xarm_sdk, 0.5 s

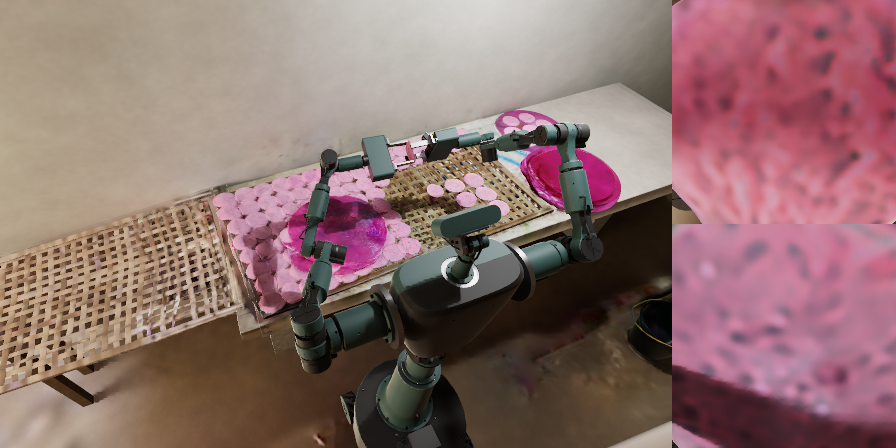R 511 -147 315, 13 99 -6, 36 -11 -93, 77. L 515 -133 313, -14 -99 5, 92 -11 39, 65. Camera -396 481 1182, 61 -23 -76, -36 -93 0
right.set_servo_cartesian([511.2, -147.4, 315.4, -93.8, -21.9, -6.3])
right.set_gripper_position(758)
left.set_servo_cartesian([515.4, -133.0, 312.6, 82.4, 67.0, -15.1])
left.set_gripper_position(647)

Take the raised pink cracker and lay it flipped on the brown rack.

right.set_servo_cartesian([511.5, -147.5, 315.6, -93.8, -22.1, -5.9])
right.set_gripper_position(662)
left.set_servo_cartesian([515.3, -133.0, 312.7, 82.4, 66.9, -15.0])
left.set_gripper_position(630)
